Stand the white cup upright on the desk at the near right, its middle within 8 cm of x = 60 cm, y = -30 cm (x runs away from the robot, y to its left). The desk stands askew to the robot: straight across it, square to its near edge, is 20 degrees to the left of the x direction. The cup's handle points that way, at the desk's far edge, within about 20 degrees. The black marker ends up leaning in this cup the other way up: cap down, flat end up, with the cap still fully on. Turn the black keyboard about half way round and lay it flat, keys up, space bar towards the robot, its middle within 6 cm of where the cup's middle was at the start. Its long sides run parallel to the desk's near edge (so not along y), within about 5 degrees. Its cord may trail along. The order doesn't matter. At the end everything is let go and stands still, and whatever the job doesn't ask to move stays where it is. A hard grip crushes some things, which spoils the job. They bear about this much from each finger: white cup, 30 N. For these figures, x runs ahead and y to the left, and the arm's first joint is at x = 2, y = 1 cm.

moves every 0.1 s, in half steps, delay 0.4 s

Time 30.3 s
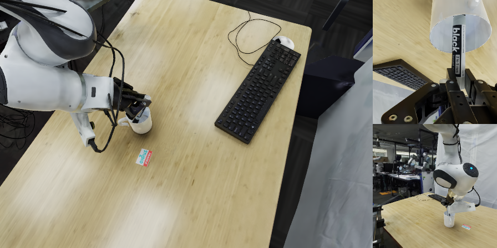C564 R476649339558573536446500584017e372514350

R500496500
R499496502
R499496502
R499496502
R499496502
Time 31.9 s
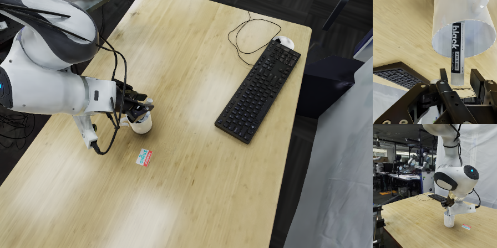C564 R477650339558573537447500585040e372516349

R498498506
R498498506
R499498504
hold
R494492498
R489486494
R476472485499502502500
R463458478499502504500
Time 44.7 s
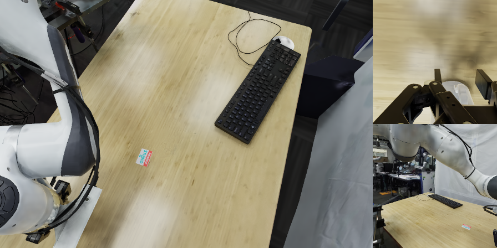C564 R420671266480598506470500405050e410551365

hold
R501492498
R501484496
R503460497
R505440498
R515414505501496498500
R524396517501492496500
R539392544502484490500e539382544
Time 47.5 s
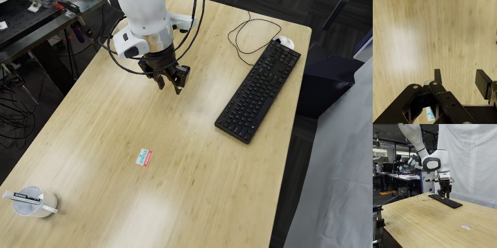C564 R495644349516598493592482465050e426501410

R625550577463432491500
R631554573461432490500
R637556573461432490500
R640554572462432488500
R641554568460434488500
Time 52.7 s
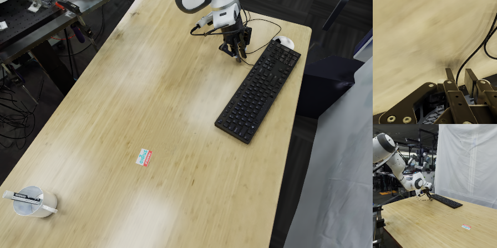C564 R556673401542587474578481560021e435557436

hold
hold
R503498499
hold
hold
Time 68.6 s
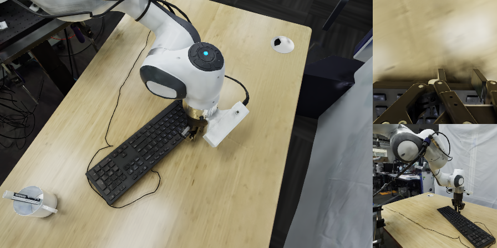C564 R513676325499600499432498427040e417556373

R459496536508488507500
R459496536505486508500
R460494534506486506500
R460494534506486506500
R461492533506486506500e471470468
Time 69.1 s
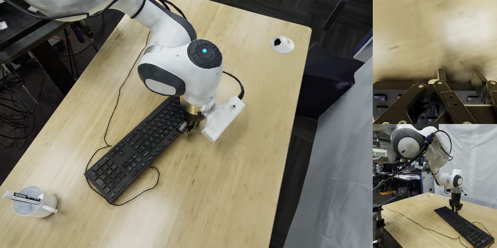C564 R509676331496600502436499423040e415553371

R459492532506486506500e469472468
R459492530505488504500
R460494528505490504500
R460492528503490503500
R460490528503488503500
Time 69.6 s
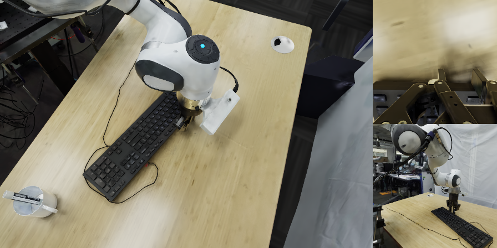C564 R505676336493600504442499419040e414549368

R460490528502488501500
R460492528502488501500e463472467
R461492526502488501500e462474465
R461492524503490499500
R461492524503492499500
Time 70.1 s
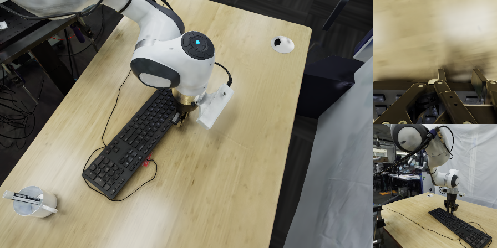C564 R501677340491599505447499415040e411546365

R461490524502492501500
R461490526500492500500
R463488525500492500500e463476472
R464488523501494498500e461478471
R462488522501496498500
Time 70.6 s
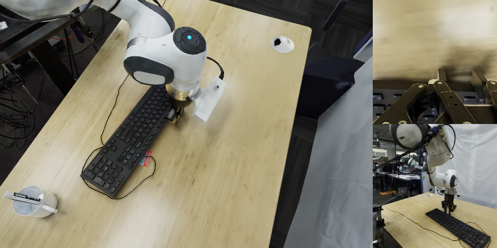C564 R497677343491599506453501412040e407544362

R463490521
R465490519
R474488514
R479488511e473488482
R483488507e474492484
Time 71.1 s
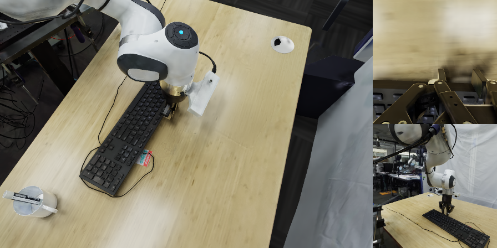C564 R492677347490599506458501409040e403542359

R485490505
R488492504
R491492501
R493492502
R494494500
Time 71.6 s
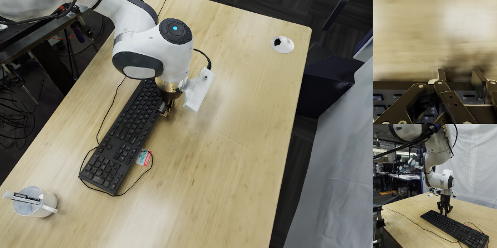C564 R489676349490599506460501409040e401541357

R494494500
R496496499
R499496497
hold
R501498496
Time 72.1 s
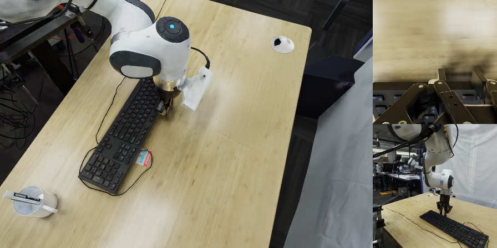C564 R488676350491599506459501409040e399540356

hold
hold
hold
hold
hold
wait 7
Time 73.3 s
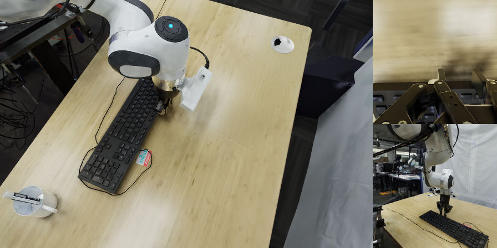C564 R488675350490599506458501409040e398540356

R506500500
R509496499
R517482495
R522470493
R526442492
R526418492
R521390495e479446493
R511370498e469432491
R501374503
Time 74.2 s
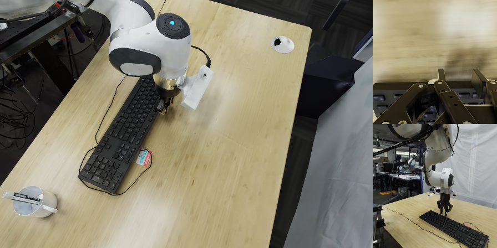C564 R489673349490599505458500409040e398538356

R492384505
R485414505
R485438507
R486466510506500500500
R490484509507500498500
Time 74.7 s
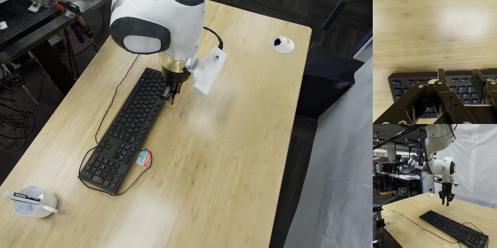C564 R495653347490599503458499409040e397529356

R492492510507500498500e483502489
R494496506507502498500
R496494505507502498500
R499496504506502496500
R501498504506502496500
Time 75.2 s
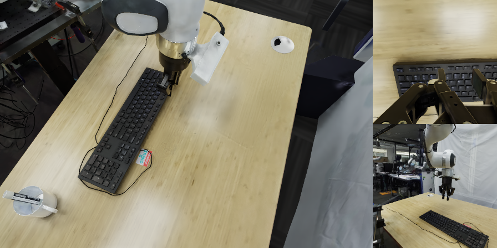C564 R494644347489599502459498409040e394522356

R501500504505500498500
R504504506
R507506505
R505506504
R506504500
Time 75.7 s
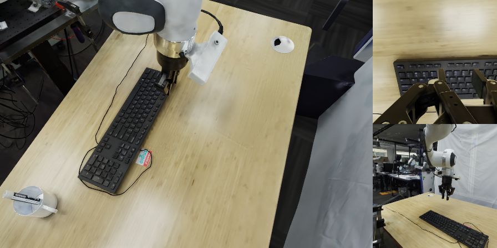C564 R492642347489599504458499409040e393522355

R505502498
R506500496
R505500493
R504500495
R504500495
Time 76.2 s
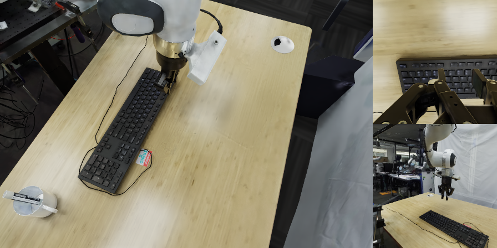C564 R492643348490599506458501409040e392523354

hold
hold
hold
hold
hold
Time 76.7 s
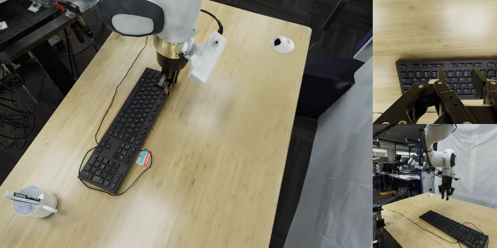C564 R493643348490599505458501409040e392523354

hold
hold
hold
hold
hold
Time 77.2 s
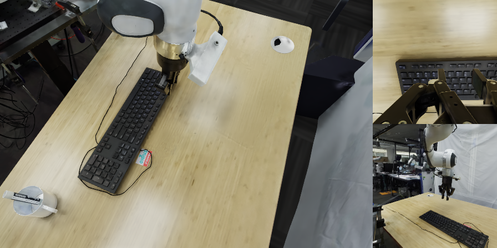C564 R493643347490599506458501409040e392523354

hold
hold
hold
hold
hold
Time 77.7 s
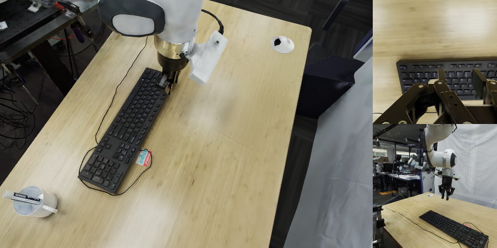C564 R493643348490599506458501409040e392523354

done
